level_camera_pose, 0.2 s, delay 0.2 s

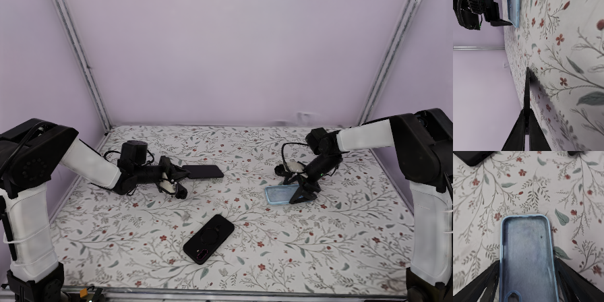R 204 622 529, -58 82 -4, -6 1 100, 75. L -140 578 572, 79 42 45, -35 91 -22, 8. Camera 643, -1 64 77, 100 1 0
R551656382442582496494501600075 L465645393579542545465591478008

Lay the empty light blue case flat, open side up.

R551655382443582496496502600095 L465646393579542544465591477057
